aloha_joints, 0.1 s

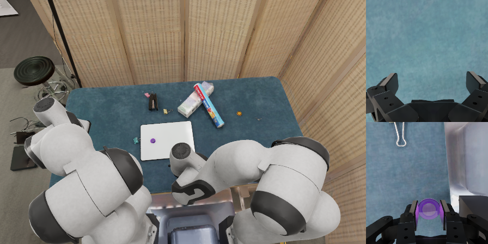R joints 10 -1 44 -161 2 160 97, 223 53 71, 0 0 -100, -100 -1 0, 27. L joints 53 -16 -14 -151 -6 135 89, 319 507 198, 0 -1 -100, -100 1 0, 85. Camera -97 45 1128, 51 0 -86, 2 -100 1
[0.919, -0.285, -0.244, -2.635, -0.098, 2.353, 1.550, 1.00, 0.175, -0.023, 0.776, -2.803, 0.027, 2.791, 1.692, 0.32]

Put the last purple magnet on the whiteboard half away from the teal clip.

[0.919, -0.285, -0.244, -2.635, -0.098, 2.353, 1.550, 1.00, 0.133, 0.010, 0.736, -2.736, -0.019, 2.742, 1.654, 0.00]
